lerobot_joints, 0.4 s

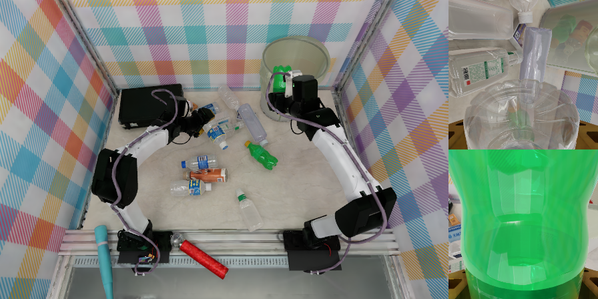R joints 18 82 83 -33 5 7, 421 -188 321, 83 18 -52, 17 -98 -6, 58. L joints -20 100 70 -10 26 -61, 429 74 164, 49 -65 -58, 23 -54 81, 59. Camera -159 -1 970, 50 1 -87, 0 -100 -2
{"right_j1.pos": 17.6, "right_j2.pos": 82.1, "right_j3.pos": 83.4, "right_j4.pos": -32.5, "right_j5.pos": 4.6, "right_j6.pos": 6.9, "right_grip.pos": 62, "left_j1.pos": -19.6, "left_j2.pos": 100.1, "left_j3.pos": 70.0, "left_j4.pos": -9.8, "left_j5.pos": 26.4, "left_j6.pos": -60.9, "left_grip.pos": 63}

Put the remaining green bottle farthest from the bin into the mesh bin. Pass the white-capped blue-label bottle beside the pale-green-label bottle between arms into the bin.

{"right_j1.pos": 13.7, "right_j2.pos": 87.8, "right_j3.pos": 93.5, "right_j4.pos": -21.8, "right_j5.pos": 2.5, "right_j6.pos": 3.4, "right_grip.pos": 38, "left_j1.pos": -19.5, "left_j2.pos": 97.6, "left_j3.pos": 66.7, "left_j4.pos": 8.2, "left_j5.pos": 33.8, "left_j6.pos": -53.6, "left_grip.pos": 38}
